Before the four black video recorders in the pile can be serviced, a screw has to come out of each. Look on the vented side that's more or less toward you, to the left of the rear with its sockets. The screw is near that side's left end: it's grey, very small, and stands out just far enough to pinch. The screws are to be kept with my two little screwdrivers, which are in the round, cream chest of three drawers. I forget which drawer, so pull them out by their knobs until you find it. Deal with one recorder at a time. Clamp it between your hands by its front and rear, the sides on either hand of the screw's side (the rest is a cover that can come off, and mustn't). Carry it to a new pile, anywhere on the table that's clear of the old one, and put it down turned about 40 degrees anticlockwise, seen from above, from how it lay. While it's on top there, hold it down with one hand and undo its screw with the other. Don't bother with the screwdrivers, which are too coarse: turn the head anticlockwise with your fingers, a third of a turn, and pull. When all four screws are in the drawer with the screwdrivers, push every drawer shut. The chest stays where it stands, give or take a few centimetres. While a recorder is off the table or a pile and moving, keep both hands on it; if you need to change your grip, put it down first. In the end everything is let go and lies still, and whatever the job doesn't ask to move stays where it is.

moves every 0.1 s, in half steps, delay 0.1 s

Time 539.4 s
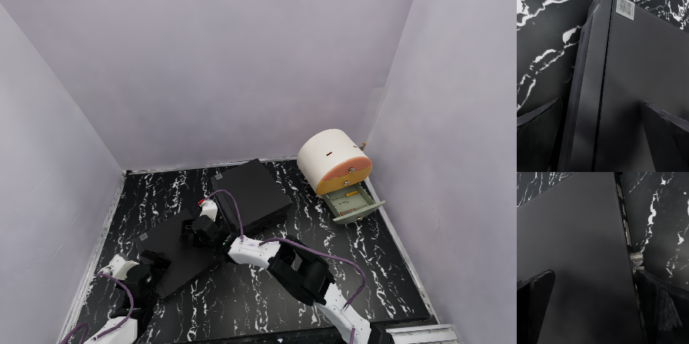C549 R432702351437548561577547543085 L404706327458546579563453561084

R441496448495482512500 L532478526509514489500
R439486450497482514500 L526472528511512491500
R445490456497484512500 L520474525511510493500
R451490461497486510500 L518476523509508493500
R454492465497486510500 L515478521508508495500
R458494469497488508500 L513478519506506494500
R462494473498490506500 L511480517506506496500
R465496478498492506500 L509482515504504496500
R465496478498492506500 L509482515504504496500
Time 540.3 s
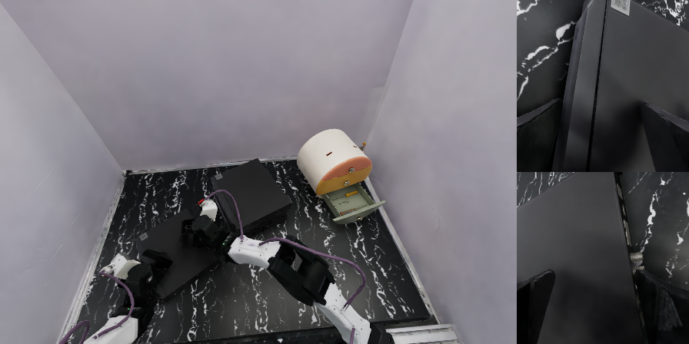C549 R432702351437548561577547543085 L405706327459546579564452561085

R465498478498492506500 L509482515504504496500
R465498478498490506500 L509482515504504496500
R465498478498490506500 L509482515504504496500
R465498478498490506500 L509482515504504496500
R465498478498490506500 L509482515506504496500
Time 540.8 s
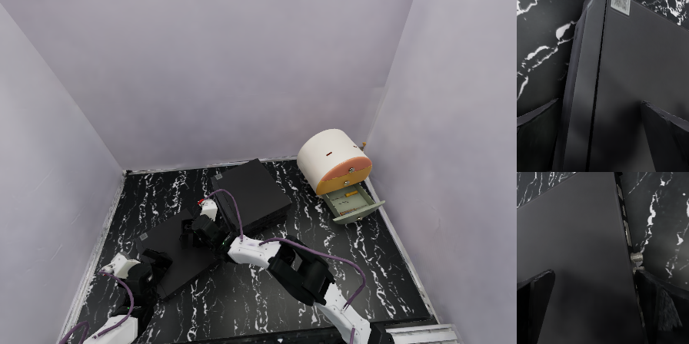C549 R432702351437548561577547543085 L405706327459547578564453561085

R467500478500492506500 L507484513508504497500
R467500478499492508500 L507484513508504497500
R469500478499492508500 L507484513508504497500
R471500478499492508500 L507484513508504497500
R474500476497490508500 L507484513508504497500
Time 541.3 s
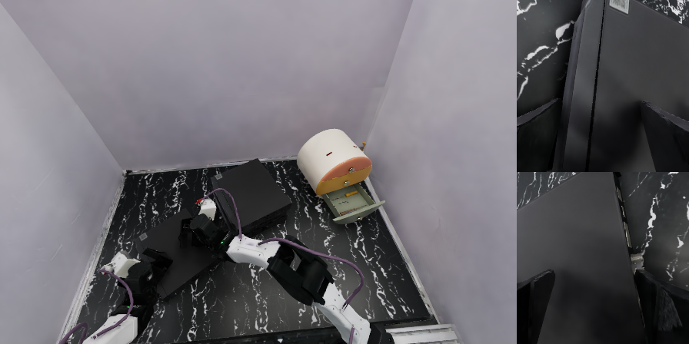C549 R431702352438548562578546543085 L405706327459547578564454561085

R478500474497490508500 L507484513508504497500
R480500475498492506500 L507486513508504497500
R480500475496492506500 L507484513508504497500
R482500473496492506500 L507486513508504497500
R482500475496492506500 L507486513508504497500
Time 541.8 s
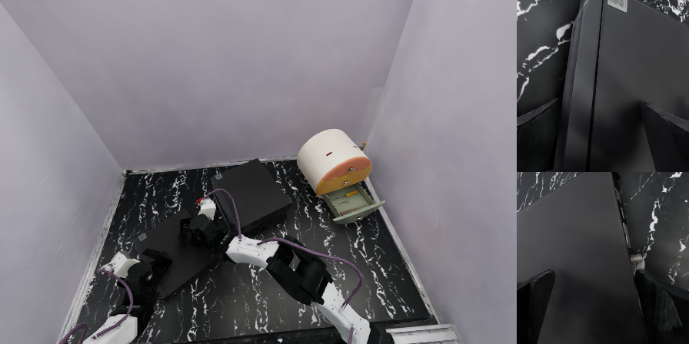C549 R431701352437547562577546543085 L404706327459547578564454561085

R482500475496492504500 L507486513508502497500
R482500475496492504500 L507486513508502497500
R484500473496492504500 L507486513508502497500
R484500473496492504500 L507486513508502497500
R484500473496492504500 L507486513508502497500
R484500473496492504500 L507486513508502497500
R503516490494490498500 L496502496500500498500
R521532509493488491500 L485520479490496499500
R527536514493486489500 L482526473488496499500
R544550529489486485500 L473542456478492502500
R561564542489490479500 L466558442472488506500
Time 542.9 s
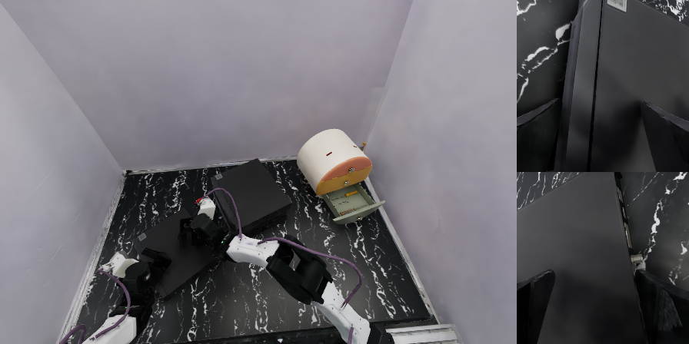C549 R431702352434547559575546547085 L404706327462548579564452560085

R569570549490494475500 L460566433465486510500
R571566547492500475500 L462566433465486512500
R571556547494506476500 L464566433465486512500
R567542545498510478500 L464564435467484514500
R565538545497512480500 L464562435469484514500
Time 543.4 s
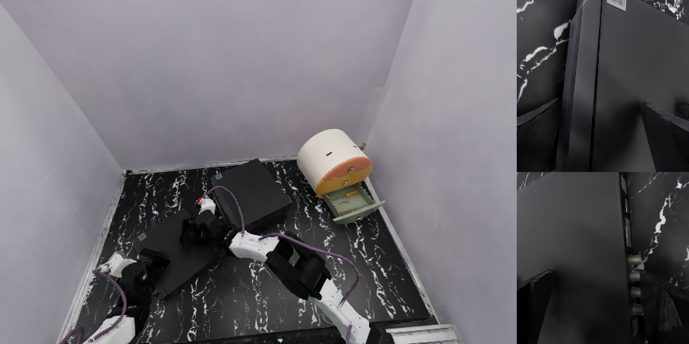C549 R431705352429549550570548552085 L404706328464549580563450559085

R559534542497512482500 L466556442471486512500
R557528540497512482500 L468552446473486512500
R552524536497510484500 L469546452475486512500
R546520533499508486500 L471542456479486513500
R542516531499506488500 L473536460481488513500
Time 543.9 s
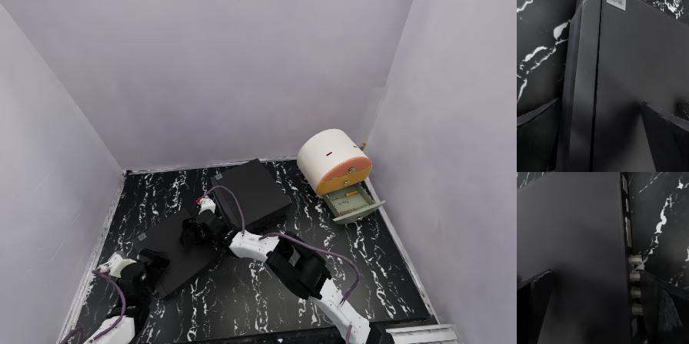C549 R431705352429549550570548553085 L404706327465549580563450559085

R538512527499506490500 L472532464483488511500
R534510524499504492500 L474528468485488511500
R529506520498504494500 L476522472487488511500
R527502518498502494500 L478518474489490509500
R523500516 L477516478491490509500
R519498513498500496500 L477512480493490510500
R517494511 L479510483495490510500
